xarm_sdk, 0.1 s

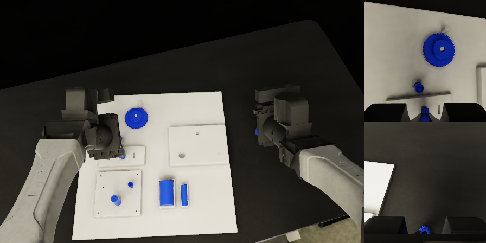R 411 -300 25, 70 -8 -71, -12 -99 -1, 13. L 450 69 38, 30 -32 -90, -25 -94 25, 10. Camera 146 -5 777, 42 -12 -90, -29 -96 0
right.set_servo_cartesian([411.4, -299.7, 25.5, -179.5, -45.1, -7.3])
right.set_gripper_position(146)
left.set_servo_cartesian([450.4, 68.8, 38.3, 164.7, -21.3, -9.1])
left.set_gripper_position(115)

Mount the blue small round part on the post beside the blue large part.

right.set_servo_cartesian([411.4, -299.7, 25.5, -179.5, -45.2, -7.2])
right.set_gripper_position(0)
left.set_servo_cartesian([454.8, 75.7, 36.4, 165.0, -20.9, -8.7])
left.set_gripper_position(0)
